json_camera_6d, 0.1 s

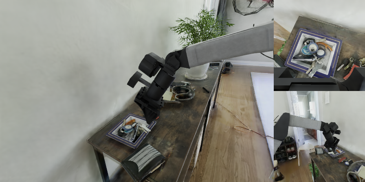R 55 106 530, -46 75 48, 25 -40 88, 49. Camera 393, -7 -90 -43
{"arm": {"position": [0.055, 0.106, 0.530], "rotation": [-0.853, -0.523, 0.006, 0.254, -0.404, 0.879], "gripper": 0.049}}

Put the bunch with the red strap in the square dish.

{"arm": {"position": [0.068, 0.067, 0.555], "rotation": [-0.762, -0.634, 0.131, 0.466, -0.398, 0.790], "gripper": 0.043}}
